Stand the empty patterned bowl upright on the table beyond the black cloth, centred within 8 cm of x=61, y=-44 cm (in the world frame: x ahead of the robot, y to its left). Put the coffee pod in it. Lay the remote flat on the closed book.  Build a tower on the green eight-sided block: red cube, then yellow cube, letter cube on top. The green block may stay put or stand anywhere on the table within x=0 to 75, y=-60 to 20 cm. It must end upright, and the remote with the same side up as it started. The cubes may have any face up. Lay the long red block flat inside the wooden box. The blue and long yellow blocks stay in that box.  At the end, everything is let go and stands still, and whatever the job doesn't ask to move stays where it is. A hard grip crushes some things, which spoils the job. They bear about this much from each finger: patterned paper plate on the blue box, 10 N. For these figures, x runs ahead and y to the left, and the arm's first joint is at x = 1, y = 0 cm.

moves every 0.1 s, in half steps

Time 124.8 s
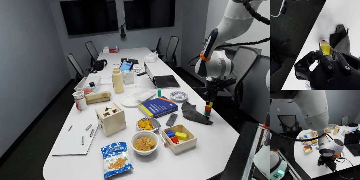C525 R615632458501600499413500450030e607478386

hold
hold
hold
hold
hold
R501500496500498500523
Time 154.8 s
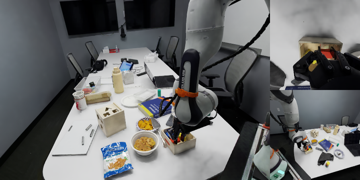C525 R546643389499600501406500465038e569477365

R500496498
R502496498
R502496498
R502496498
R502496498
R502496498
R502496498
R502496498
R502502498498500498500
R502508498
R502514498
R502520498
R502526500
R502530500497502496500
R498526502
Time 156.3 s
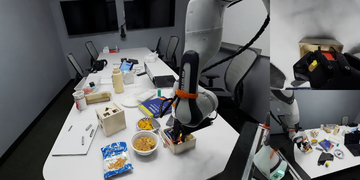C525 R546644388500600500406500465038e569478366

R497522505
R495516507
R495514507
R497512505
R497512505
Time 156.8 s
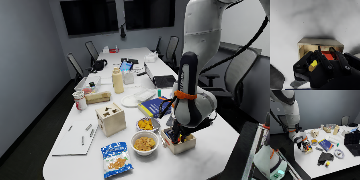C525 R546645389500600499406500465038e568479366

R499512504
R499510504
R501506504
hold
hold
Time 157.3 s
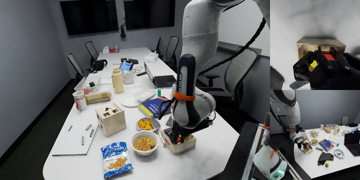C525 R546647389501600499406500466038e567480367

hold
R500496498
R499496496
R499496496
R500496498
R502496498
R502496500
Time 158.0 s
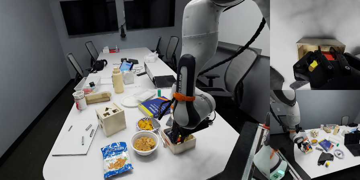C525 R545647389501600499406501466038e566480367

R502496500
R502496500500500500463
R502496500500500500463
R502496498500500500465
R502496498500500500472
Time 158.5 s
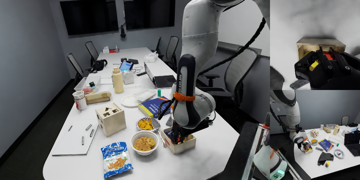C525 R546647389501600499406501466029e566480367

R502496498500500500472
R502496498500500500472
hold
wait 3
R500486500500500502490
R500474500
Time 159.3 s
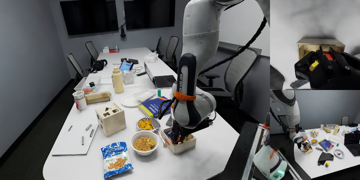C525 R546646389501600500406500466029e567479366

R500460500501500504490
R500450498503500504490
R500444498
R501440496501500504490
R509428503503500506490
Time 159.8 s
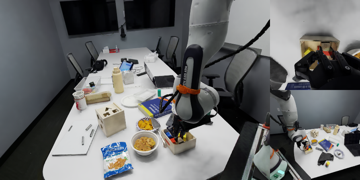C525 R545638390498600502406499466029e573473361

R518418509505500507490
R537424526505498505490
R553432542503494504490
R564442555502490502490
R552460546500490502490
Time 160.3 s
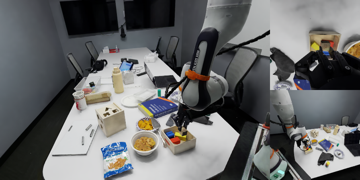C525 R552626395494600506406497467029e585465355

R555472554500488500490
R558482557500488498490
R561486565499486496490
R549490553497488496490
R550490559497488496490
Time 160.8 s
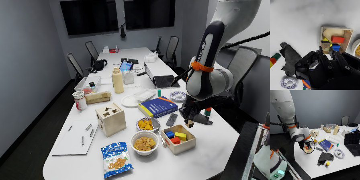C525 R562623404495600506406497465029e592463356

R551490567497486496490
R559488578497486496490
R549490567497488496490
R554490568497488496490
R556492570497486496490
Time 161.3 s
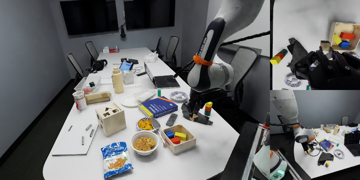C525 R572621414496600506407498463029e596462357

R563490579497486494490
R551492567497488496490
R556494570495488497490
R558496572495486497490
R568496580495486495490
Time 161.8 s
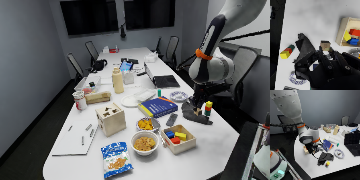C525 R582619425497600504408499460029e600462359

R556500568495488495490
R560502569495488495490
R562506573495488495490
R572508582495486495490
R562510571495488495490
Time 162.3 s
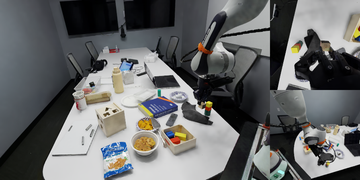C525 R591616435497600503409499458029e603463361

R564512573495488495490
R567512574495488495490
R574510583495486495490
R564512571495488495490
R566518570493488495490e497530557
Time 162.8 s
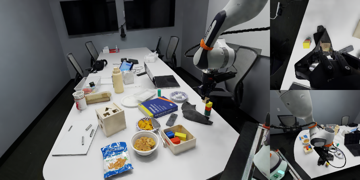C525 R601614446498600503410499456029e605465366

R561522565493488495490e497532559
R557526566493488495490
R548526561495490497490
R543526554495490497490
R535526541496492499490
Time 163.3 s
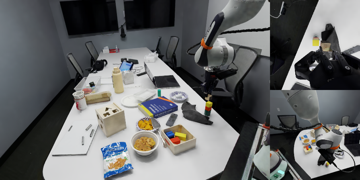C525 R609614454500600501412500453029e605467371

R530530534496492499490
R525532530496492499490
R523536527496492499490
R523536527496494499490
R523536527496494499490
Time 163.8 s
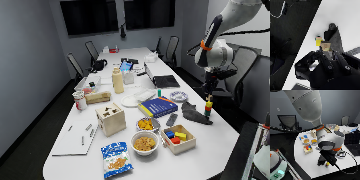C525 R611617456501600501412501452029e605469374

R523536527496494501490
R520534525496494501490
R518530521496494501490
R513526518498494500490
R511522516498494500490
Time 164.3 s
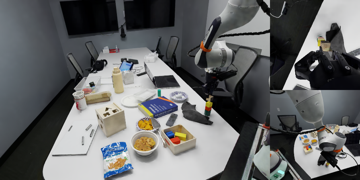C525 R613619458501600500412501452029e605471377

R510520515498494500490
R511520516498494500490
R508520515
R506516509
R501510506
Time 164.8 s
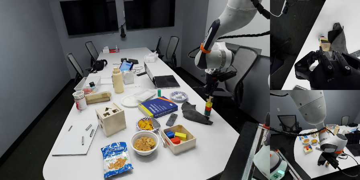C525 R614621460501600499414500450029e605473379

hold
R498496498
R497494496
R499494496
R499494496
R499494496
R499494496
R499494496
R499494496
R499494496
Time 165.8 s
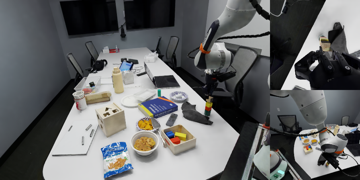C525 R614622460501600499414500449029e605473380

R499496496
R501498496
R501500494
R501500496
hold
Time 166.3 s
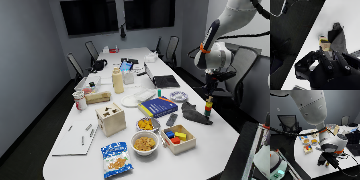C525 R614621460501600499414500450029e605473380

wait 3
R502506500
R502512500
R502518500
R502520502
R501518506
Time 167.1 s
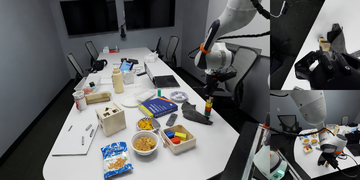C525 R614622458500600498413499450029e605473380

R501516508
R502516510
R502516510
R502516510
R502514510
R502512510
R500508510
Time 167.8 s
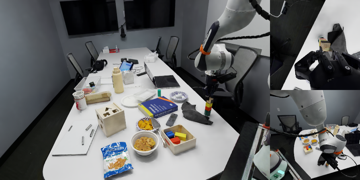C525 R614624458501600499413500450029e605474381

R499504508
R499500508
R501498506
R501498504
hold
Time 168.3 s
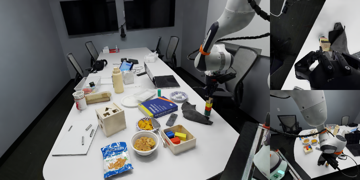C525 R614624460501600500414500450029e605474382

hold
hold
hold
R500500498498500500524
R500500498498500500524
R500498498498500500524
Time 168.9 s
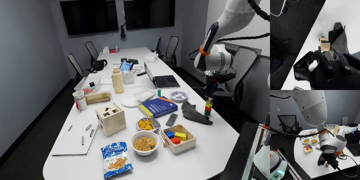C525 R614624460501600499414500450042e605474382

R500498498498500500516
R500498498498500500506
hold
hold
hold
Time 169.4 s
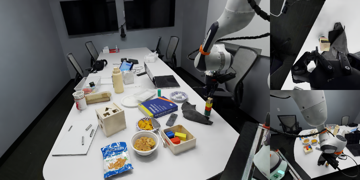C525 R614624460501600499414500450053e605474382

hold
hold
hold
hold
R502476500
R502452500
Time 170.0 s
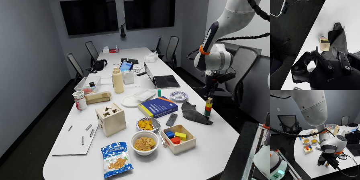C525 R614623460500600498414500450053e605474381

R491438497502516500500
R480428491502530500500
R450448482502540498512
R425474474500542498512
R420494468499538496510
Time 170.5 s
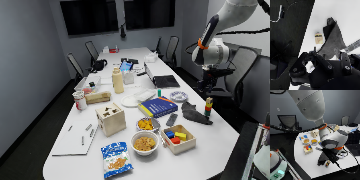C525 R607616460499600499406498465065e603471376

R417512465499536496500
R422522468501536496500
R423530472501538496500
R445528483503530495500
R443534487506532497500
